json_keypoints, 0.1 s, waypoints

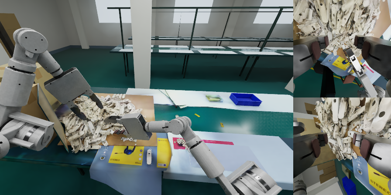R 598 226 71, 41 79 -46, -21 -40 -89, 100. L 629 332 174, 22 -20 -95, 57 -77 30, 101. Base. Camera 57 -1 662, 83 0 -55, 0 -100 0
{"right": {"points": [549.7, 131.1, 125.3, 611.1, 250.4, 124.1, 585.7, 202.0, 17.2]}, "left": {"points": [602.6, 356.9, 288.0, 663.6, 285.7, 191.6, 594.7, 379.0, 155.6]}, "base": [0.0, 0.0, 0.000]}

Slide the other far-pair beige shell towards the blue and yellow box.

{"right": {"points": [542.2, 131.7, 124.2, 607.7, 249.1, 123.2, 580.4, 201.0, 15.6]}, "left": {"points": [602.8, 357.4, 287.9, 663.7, 286.3, 191.3, 594.6, 379.5, 155.5]}, "base": [-0.1, 0.0, 0.000]}
